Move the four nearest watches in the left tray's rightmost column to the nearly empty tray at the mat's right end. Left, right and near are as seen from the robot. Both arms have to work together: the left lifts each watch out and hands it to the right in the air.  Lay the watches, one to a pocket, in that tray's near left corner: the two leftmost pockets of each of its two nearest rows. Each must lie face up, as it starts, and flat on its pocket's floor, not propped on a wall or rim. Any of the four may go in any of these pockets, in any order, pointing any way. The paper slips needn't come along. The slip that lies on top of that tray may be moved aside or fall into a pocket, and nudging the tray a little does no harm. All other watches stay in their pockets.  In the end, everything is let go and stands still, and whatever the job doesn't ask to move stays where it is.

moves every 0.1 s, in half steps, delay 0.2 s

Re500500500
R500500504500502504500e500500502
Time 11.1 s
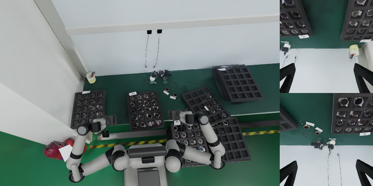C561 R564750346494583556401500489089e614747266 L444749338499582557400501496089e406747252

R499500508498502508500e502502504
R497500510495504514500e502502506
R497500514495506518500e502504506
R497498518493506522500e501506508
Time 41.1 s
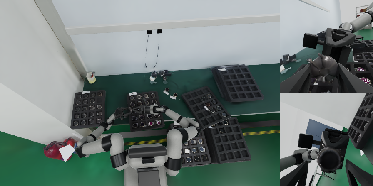C561 R483786366401487496486592535057e593758314 L482785367594483529532517407039e408752285

R490504501
R488502499
R490502499
R490502501
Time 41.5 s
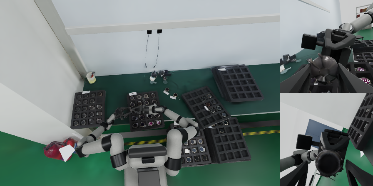C561 R481786366401487496486592536057e592759315 L482785367594483529532517407039e408752285

R490502501
R494502502502502500487
R498502500502502500487
R498504500500500500477
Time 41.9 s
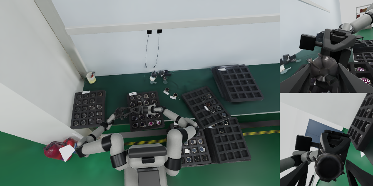C561 R479785366401487496486592536054e591760315 L482785367594483529532517407039e408752285

R500502498500500500484
R498500498500500500486
R500500498500500500486
R500502498500500500486
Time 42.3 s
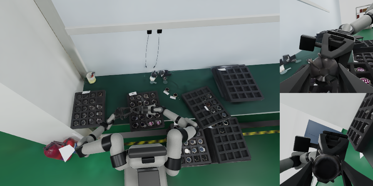C561 R479786366401487497487592536043e590760315 L482785367594483529532517407039e408752285

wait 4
R500500498500500500514
R500500498500498500507
R498500498500498500505
R502498504
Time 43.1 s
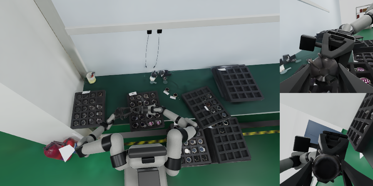C561 R479786366401487497487592536047e590760315 L482785367594483529532517407038e408752285

R502498504
R500498504
R500498498504500500500
R500500494508500502500
R500500496506500502494
R502498500502500502494
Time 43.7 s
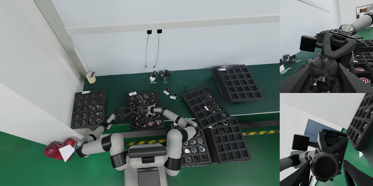C561 R478787365401488496487592537050e590760315 L482785367594483529532517407038e408752285

R502496502
R502496502
hold
hold
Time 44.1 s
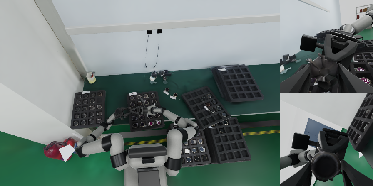C561 R478787365401487496487591539044e590760315 L482785367594483529532517407038e408752285

R502498500500502502484
R502500500500502500484
R500498502500500500487
R500500502500500500487
R500500500500500500487
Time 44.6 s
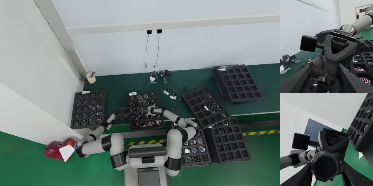C561 R478787365401487496486591539042e591761315 L483785366594483529532517407038e408752285

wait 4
L500500500500500500514
L500500500500500500514
L500500500500500500510
hold
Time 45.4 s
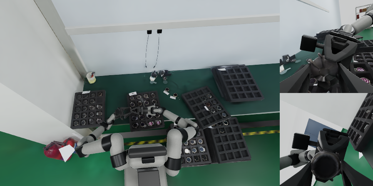C561 R478787365401487496486591539042e591761315 L483785366594483529532517407045e408752285

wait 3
L496500498500500500507
L490502497500500500507
L476504495500500500510
L461506490500500500507
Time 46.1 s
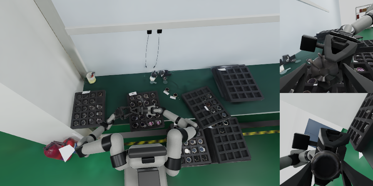C561 R478787365401487496486591539042e591761315 L483785366594483529532517407054e408752285

R516502499 L454510491
R534504500 L458512493
R558508500 L458512499492490505500
R570504500 L454512503481482511500
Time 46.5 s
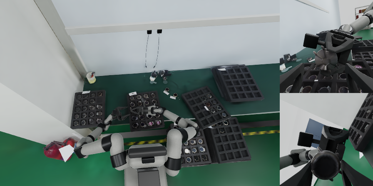C561 R480787364401486496486591539042e592760314 L476786365594482528531517407062e407750283

R576504501 L453512507475480514519
R576504499 L457512509475480514519
R574506499501502492490 L457508513475480514510
R574506499501502486490 L457510513475480514500
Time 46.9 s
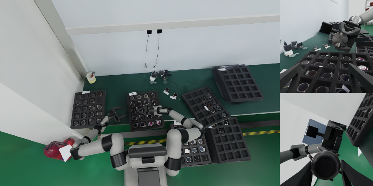C561 R494787365401486496486591539042e598754310 L467789366591493541541508409075e404742281

R574504501503502482490 L459510515475480514500
R574500503505504478490 L459510515475478514500
R574500505505504476490 L459510515475480514500
R576504503504504474490 L459510515475480514500
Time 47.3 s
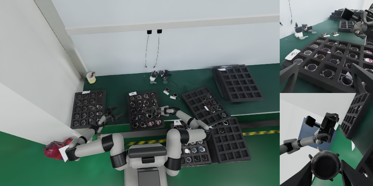C561 R508789364400495498495592539042e605746306 L459791369584510553554497416080e403732278

R576506503504504474490 L459510517475478514500
R576504503506504474490 L461510516475478512500
R574506503504504474490 L461510516475480512500
R576506503504504474490 L463512516475480514500
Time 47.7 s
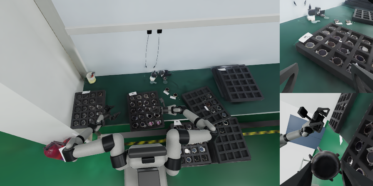C561 R523790364401511501510591541042e610735301 L451794373574528561566488426080e403724277

R576506505504504474490 L463510520477480515500
R576504505504504474490 L463506520477480513500
R576504505505504476490 L463508520477480513500
R578504507505504476490 L466504524479480513500
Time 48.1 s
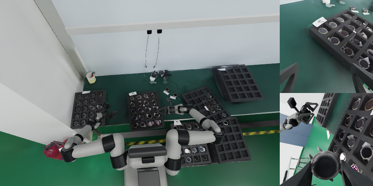C561 R538792364404527504526587542042e612726297 L443798375561547564577482439080e403719277

R576506505504504474490 L468506526477480513500
R578506507504506474490 L470508524477480513500
R580506509504506474490 L466508526479480513500
R584508509504506474490 L468508524477480513500
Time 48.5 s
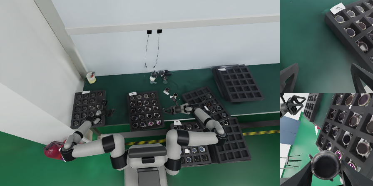C561 R551793364409542506540581544042e613719294 L436801379546564562587481455080e403718278

R582506509506504474490 L470510524477480513500
R580506509504504474490 L472508526477480513500
R580506509504506474490 L472510526477480511500
R580506509504506474490 L474510526477482511500
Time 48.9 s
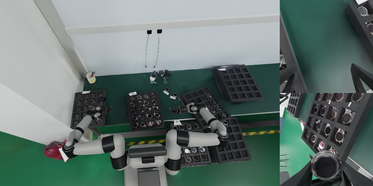C561 R567795365418556510554572544042e613714291 L428804382530578555594484472080e404721283

R582508507504506474490 L474512524477482511500
R582506509504506474490 L476512525479482511500
R582508509504506474490 L478514525479480513500
R583508511506506472490 L479516523477480513500
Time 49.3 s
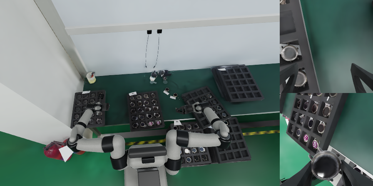C561 R581797366428568513566562543042e613711289 L420807386515589544599489488080e406727292

R583510511506506472490 L482516525477482511500
R583510511504506472490 L482516525477482511500e548510569
R581510511504504474490 L480526525486488505500e544506559
R582510509504504474490 L480532525494496502500
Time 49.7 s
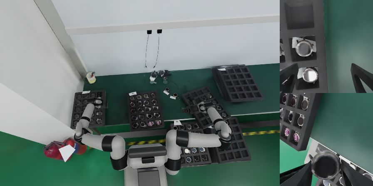C561 R596799367440579516576549543042e613710288 L413811389500596529600498505080e412733302

R580512507504506474490 L485544515
R580514509504506474490 L492546507
R582514509506506474490 L502540504
R581514511506506474490 L506534502
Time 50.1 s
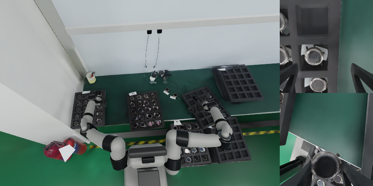C561 R611800369454587519584535541042e613710288 L407817393496597524600502509080e418735310

R576516509504504474490 L506516504
R577514511504504474490 L504506504
R573516513506504474490 L502500504
R575520513506504474490 L502500504e506488506
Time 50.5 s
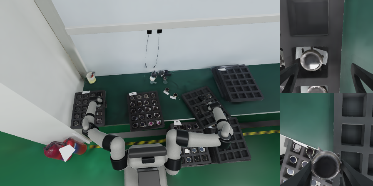C561 R627803369471593522590519539042e613711289 L408823392497597523600501508080e420738312

R573522513503504478490 L502500504e506488506
R571524512503504482490 L504496504
R563526512503502488490 L506498506
R554528507 L504500500
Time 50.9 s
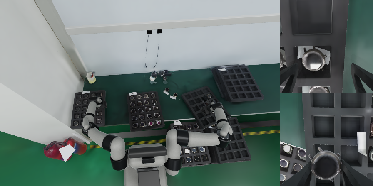C561 R642807371486596525593504537042e613715291 L407823392496597523600502509080e420737312

R538526506
R524526505
R516524505 L496498500
R514522505
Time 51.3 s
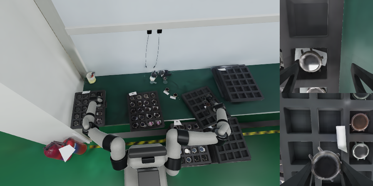C561 R652811372490596526593500536042e614721295 L408823393498597524600500509080e420737312

R514518505
R510512505 Le506490504
R504512504 Le506488506
R502512502 L498498502
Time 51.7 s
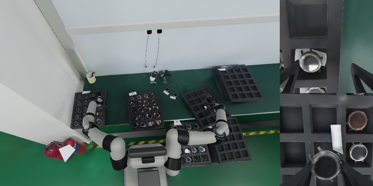C561 R655815373490596526593500536042e613725296 L408823393498597524600500508080e421737312

R502512502 L504498506
R504514502 L504500504
R506512504
R502506504
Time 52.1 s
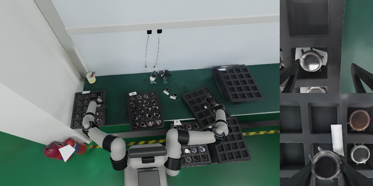C561 R655817373490596526593501536042e613727297 L408823393498597524600500508080e421736313

hold
hold
hold
hold
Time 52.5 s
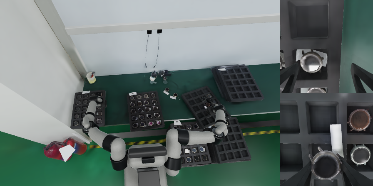C561 R656819373490596525593500536042e613728298 L408822393497597524600500509080e421735313

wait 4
R498504498 L498508508499500508500
R496508496 L495514514499500516500
R497512492 L497522514499500522500
R494514496 L499526510498500524500
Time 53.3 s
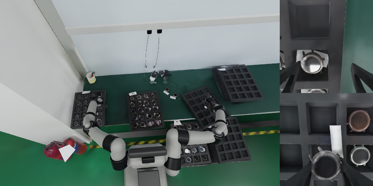C561 R655819373490596526593500536042e613729298 L407824394494597524600504509080e422736314

R496516494 L496526504497500518500
R496518494 L496528500497500512500
R498516496 L496522498500500506500
R496516496 L500518500e517498511
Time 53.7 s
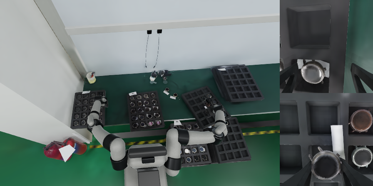C561 R655820373490596526593500536042e613729298 L406828396481595523598517508080e427739318

R498514496 L500512498500500494500e511492509
R504510496 L508504499499500484500
R504510498 L508504497501498478500
R502514496 L505504490501498478500
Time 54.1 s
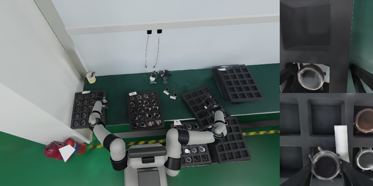C561 R654822373489596526593501537042e613730298 L407831396483596523598516507080e429739319

R500514496 L505500486502498476500
R502512498 L505500482500498474500
R502512498 L509500487500498474500
R502512498 L513500487500500476500
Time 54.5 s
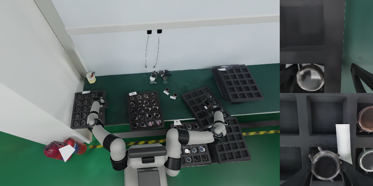C561 R654825372489596526593501537042e613732298 L409830396498597525600500508080e427738318

R502512498 L513500489498500476500
R500510498 L513498489498500476500
R500508498500500500514 L514494493498500476500
R500508498500500500505 L512488495500500474500
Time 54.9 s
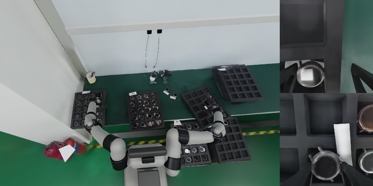C561 R654826373489596526593500536042e612733299 L409829395512595527598485508080e425737317

R498508498 L514484495500500472500
R498508496 L514482497500500472500
R498498496 L514484497499500478500
R498490496 L520486501499502484500
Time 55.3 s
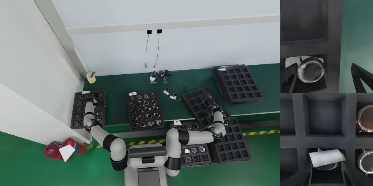C561 R655826373489596526593500537044e612733299 L409826394527592528595469508081e425736317

R500470498 L520488503499502490500
R500460496 L524488505501500492500
R502456498 L524492505
R504474496 L524492505
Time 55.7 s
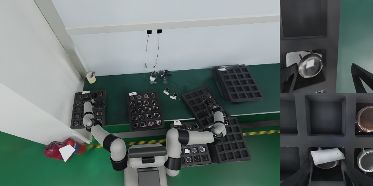C561 R654823373489596527593500537045e613731298 L408824393534590528592462509081e425735318

R500494494 L526492508500502500500
R497504492 L530492508500502504500
R495504492 L532492506512500507500
R495504492 L532492504522496507500
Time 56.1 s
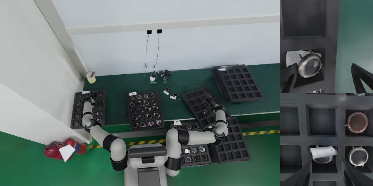C561 R655818374490596528593499537045e613728297 L409824393533590528593464510081e424735317

R498502494 L520498497526494506484
R500502496 L487512481517492511484
L475510478515490509492
L483506487511494509500
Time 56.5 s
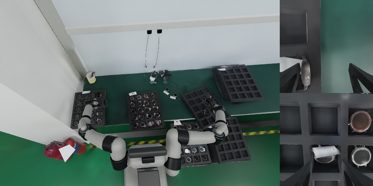C561 R655819373490596527593500537045e613728297 L414821395525587542595470507068e416733307

L487506487512494507488
L481506487515492509488
L479508481517492509494
L485510483508496504500
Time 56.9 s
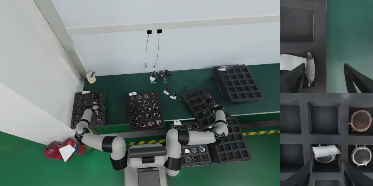C561 R655819373490596527593500537045e613728297 L412822395519583553596474507055e412732301

L487508487
L492502494
L494500496
L494500496
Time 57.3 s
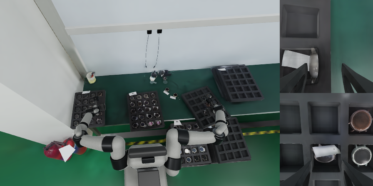C561 R655819373490596527593500537045e613728297 L411823393516580558597476507051e410732297

L494500496
L494500496
L494500496
hold
hold
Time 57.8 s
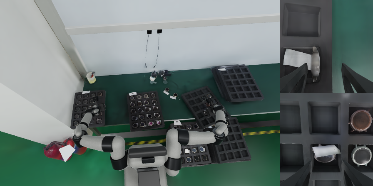C561 R655819373490596527593500537045e613728297 L410823392515580558597476508051e410732297

hold
hold
R496496504492500498460
R494492506484500495460
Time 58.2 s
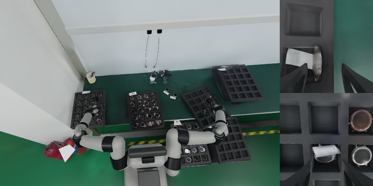C561 R655819373490596527593500536045e613728297 L410823392515580558597476508051e410732297

R485490519484496493470
R482492527486498493490
R487496523486500493500
R487500523486498495500
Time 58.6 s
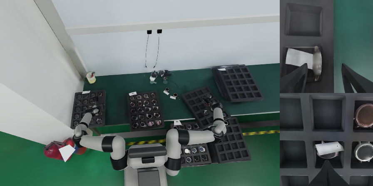C561 R653819372494599515593500537000e612729300 L410823392515580558597476508051e410732297

R489510517492498498500
R491518515
R496520508
R502516506
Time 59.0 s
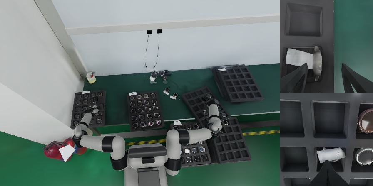C561 R652820374497600506593501537000e609732305 L410823392515580558597476508051e410732297

R502514504 L496500498500500500495
R504512506 L492500498500498500495
R503508508 L488502497500498500484
R504508506 L486506497500500500488
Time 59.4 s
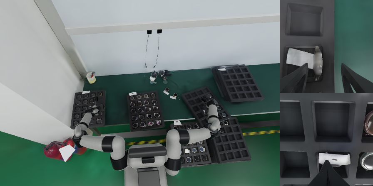C561 R651823374496600506593502536000e609734306 L409823392515580558597476508048e410732297

R504508504 L486508497500500500483
R504512502 L488508499500500500489
R504514502 L496506504502502498489
R504518502 L498508504502502498495
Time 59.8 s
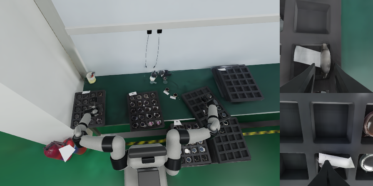C561 R651823374496600507593501536000e608735306 L407824391514581557597477509025e410732297

R502522502 L506512502
R498526500 L510512505
R496526500 L512512505
R496528500 L514510505
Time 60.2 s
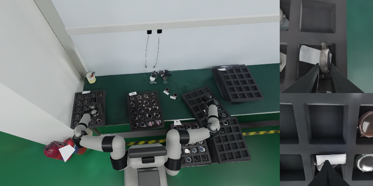C561 R653823375497600508594500535000e608735306 L405825391514581557597477509017e410732297

R494530498 L512510503500500498490
R494532496 L512510501500500498490
R494522496 L510502501500502498495
R494512496 L508498502500502500495
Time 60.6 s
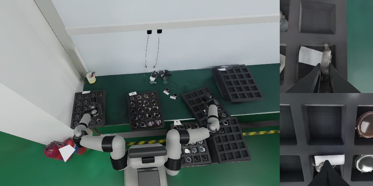C561 R653823376496600508594500535000e608736307 L405825391514581558597477509012e410733297

R494500494 L504480502500500500495
R499488488 L498460502
R501478492510500505530 L498442502
R508466497524500507530 L494432506
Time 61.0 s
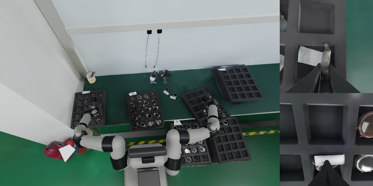C561 R652823375496600507593501537000e609735306 L406824391514581557597477509012e410732297

R521474489520500503540 L496458502
R521488483512500501533 L496486500
R511496491512500501521 L500500496
R500496496512498503508 L500502496
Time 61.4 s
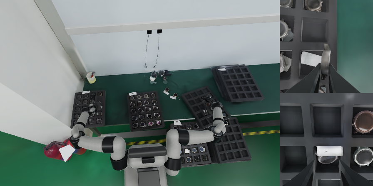C561 R654818373492598519593501536043e612729299 L405814392514580559597477509011e409727295

R506494492510498503500
R510494495506500500500
R506498500
R498502504
